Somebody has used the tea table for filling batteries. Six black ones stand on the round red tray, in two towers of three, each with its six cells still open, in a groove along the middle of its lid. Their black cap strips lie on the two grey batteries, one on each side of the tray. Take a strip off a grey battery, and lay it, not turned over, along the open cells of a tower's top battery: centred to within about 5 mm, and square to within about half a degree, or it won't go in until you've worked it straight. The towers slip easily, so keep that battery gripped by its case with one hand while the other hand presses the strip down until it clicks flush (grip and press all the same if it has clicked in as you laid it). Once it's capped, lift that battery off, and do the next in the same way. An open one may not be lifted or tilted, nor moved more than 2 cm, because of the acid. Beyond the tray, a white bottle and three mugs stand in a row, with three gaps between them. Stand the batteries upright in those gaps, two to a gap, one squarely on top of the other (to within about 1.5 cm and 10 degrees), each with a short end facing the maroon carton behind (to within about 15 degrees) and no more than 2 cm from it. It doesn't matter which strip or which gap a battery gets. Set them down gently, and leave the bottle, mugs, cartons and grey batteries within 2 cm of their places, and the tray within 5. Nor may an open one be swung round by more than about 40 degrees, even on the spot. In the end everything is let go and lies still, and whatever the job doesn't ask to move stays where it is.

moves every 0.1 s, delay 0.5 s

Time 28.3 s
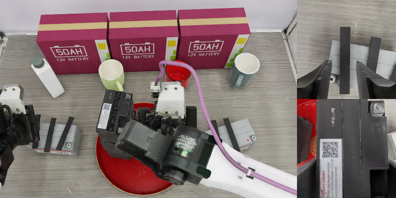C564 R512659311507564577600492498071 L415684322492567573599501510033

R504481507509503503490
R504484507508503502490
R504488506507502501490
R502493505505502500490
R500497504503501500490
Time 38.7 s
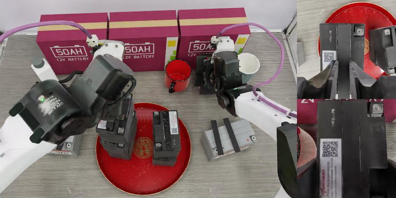C564 R551698373496557582600501504071 L480646321511575565599498485015

R501514504498500500490 L501509500498501502490
R501515502497500500490 L501508499
R502517500496500500490 L501506499
R502517499496500500490 L501506499
R502517498496500500490 L500506499
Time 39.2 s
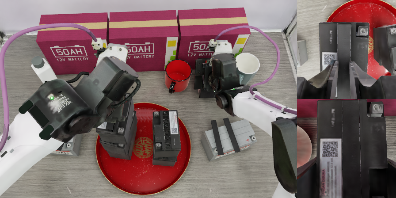C564 R551703373497560580600500504071 L480650321508577563599502485015

R502517498496499500514 L501505499498501500518
R502517498497499500512 L501504499499501500518
R502518497496499499511 L501503499499501500517
R506546476485499497500 L500503499
R509576461474499494500 L498503499
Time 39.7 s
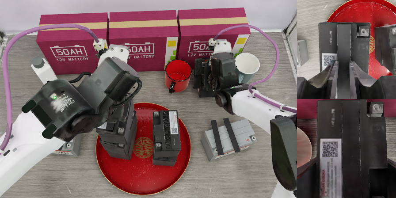C564 R551703374497560580600500504071 L479651321507578562599503485015

R510581460472499494500 L498503499
R508576462474499494500 L498503499
R507561467478499495500 L498493498501500499500
R504538474484499496500 L498484498503500497500
R502516484490499498500 L497484497503500497540
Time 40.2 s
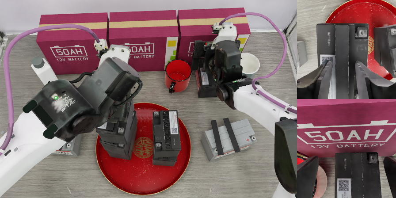C564 R549689383495543590600505504082 L480651321508577563599502484032

R501506491494499499500 L497485495503500497540
R501503494496499499500 L497485494503501497540
R500499497 L496485493503500497517
R500488498 L495485493504500497513
R500478498 L494484493504500497500
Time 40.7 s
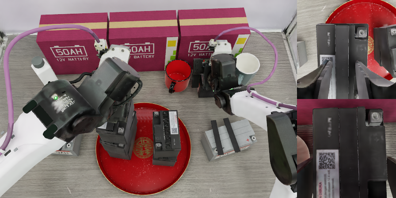C564 R551706375497559580600501503082 L480651321509578562599501484056

R500460497 L495483493505500497500
R499441497504500500500 L496482493505500497500
R497427497505500501500 L497490494503500499500
R495423495506499501500 L497498495502500501500
R485430486503496501494 L496508496500500504500
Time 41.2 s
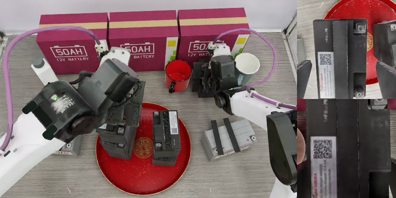C564 R552708372497564576600500504082 L480653320510579561598501483086

R476440476500493500494 L497514497499500505500
R462450468498488499488 L499511498504500503500
R448454462498483499492 L500508499509499501500
R443457458498481499486 L502502500518499497500
R443457458498480499491 L501489503527498492500
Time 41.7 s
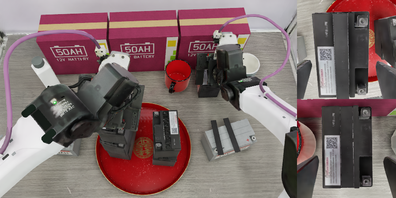C564 R552687371496561579600501504081 L479655317508581558598503481086

R444456459499481499486 L501477506534497488500
R445455459499481500491 L503470510537496485500
R445456458499481500486 L505471513537496485500
R446456457499481500491 L505473513537495485500
R447457457499481500486 L505473512537495485500
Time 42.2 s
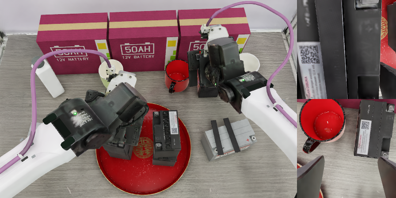C564 R534670356482564574597500524061 L477669312505580560597511477086

R447457457499481499491 L504470511537495484500
R447460457498481499486 L504467511536494484500
R446466459497481498491 L503464510534494483500
R444476461496480497485 L503463509532493483500
R443481461495480495491 L502464507529494484500
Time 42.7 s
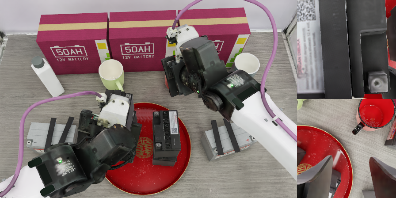C564 R514657343466565568589500545044 L477672310512559580597511477086

R445486467495481495487 L501463506527494484500
R447488472496483496493 L500464505525494484500
R460504481496487496492 L500464504522494484500
R471518487497490496500 L500464503520494484500
R484526491497493496500 L500466503515495486500
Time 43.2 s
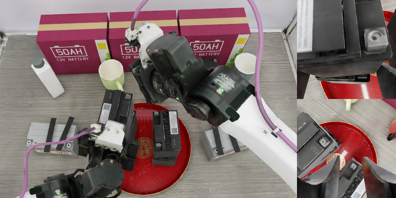C564 R491639327448565556574501567021 L478674310518528594597512478086

R490525495499496498500 L500470502510495488500
R490515497500497501500 L499472502507496489500
R490501498502498504500 L499476501504496490500
R489485498505498507500 L499480501503497492500
R490481499505498507500 L499483501502497493500
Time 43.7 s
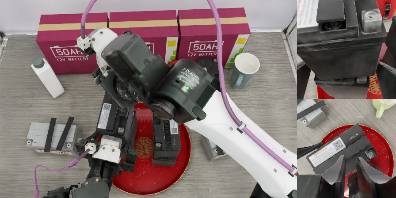C564 R479639322444569547565501576013 L478671310519509598597510480086

R492483498505498506500 L500483501502497493468
R493484497504498505500 L501485501502498494468
R493485497504498505500 L502487501502499495476
R495489497503499504500 L501487501502499496484
R497495498 L501488501502499496484
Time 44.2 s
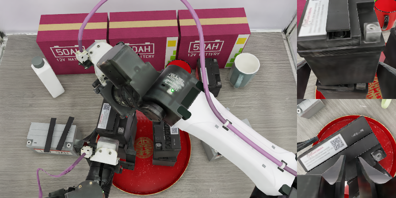C564 R478647322447573544564501577013 L478668311517504598598507482086

L501488501502499496484
R500505501 L501494501502499496490
R500506501 L501500501502499496490
R500505501 L501500501501499496490
R500505501 L501500501501499496490
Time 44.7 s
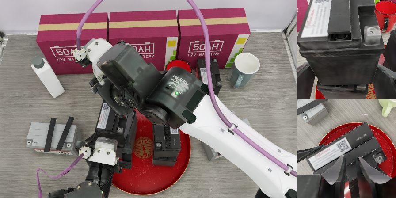C564 R477642321442567546563501578013 L477668311517503598598506483072

R500505501 L500500501501500496490
R500505501 L500500501501500496490
R500505501 L500500501501500496490
R500504501 L500500501501500496490
R500504501 L500500501501500496490
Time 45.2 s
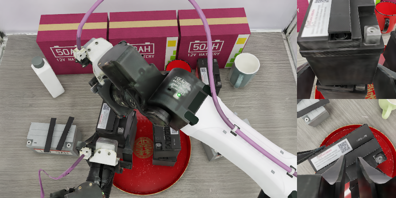C564 R477642321442567546563501578013 L478668311516503599599506484072

R500504501 L501500500501501497490
R500504500 L501500500500501497490
R500504500
R500503500
R500502500
hold
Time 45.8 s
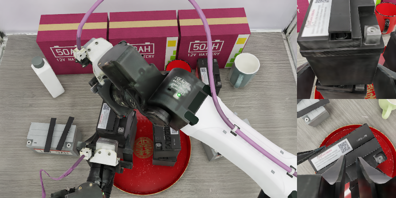C564 R477642321442567546563501578013 L478668311516502599599505484071

hold
hold
hold
R501498500
hold
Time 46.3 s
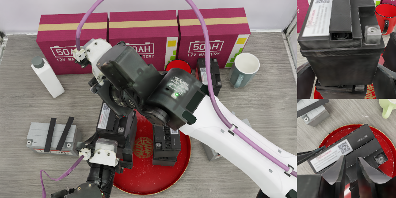C564 R476643321442568545563501578013 L478667311516501599599504484071

R500498500
R500498500
R501498500
R500502497499499499500
R499507495498498498500
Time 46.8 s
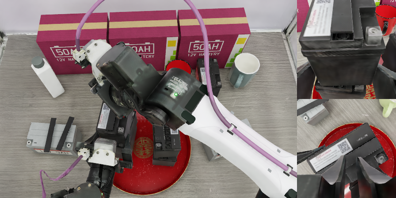C564 R476644321443568545563501578013 L478667311515501599599502485071

R499506495
R498505496
R498508496
R497511497498499498500
R497514497498499497500
R497516497498499497500
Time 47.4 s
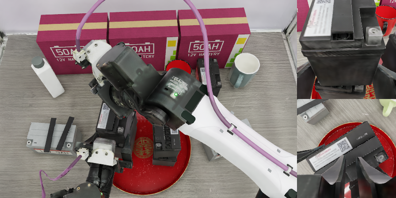C564 R477644321443569545563501578013 L478667311515501599599501485071

R497515497498499497500
R497514498498499497500
R500518497497499495500
R503524495495499493500
R509536491491499488500 L499508499499500505490
